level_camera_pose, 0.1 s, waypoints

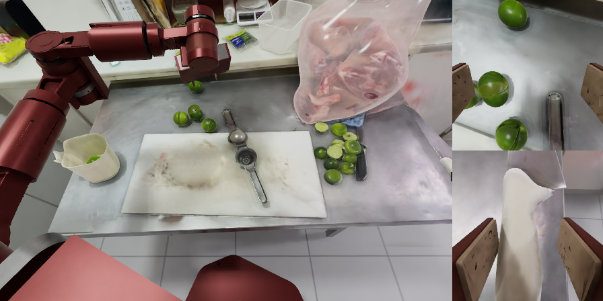R 541 523 228, -2 77 64, 100 -1 4, 39. L -109 453 573, -14 87 48, 96 0 28, 71. Base. Head 25 58. Camera 611, -7 84 54, 100 9 0
R635631307498577564600499504039 L473613393486587548596500528071 B500500500 E500500

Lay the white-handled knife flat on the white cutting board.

R606629291490577563599499516000 L473613394486587548596500528071 B500500499 E499499
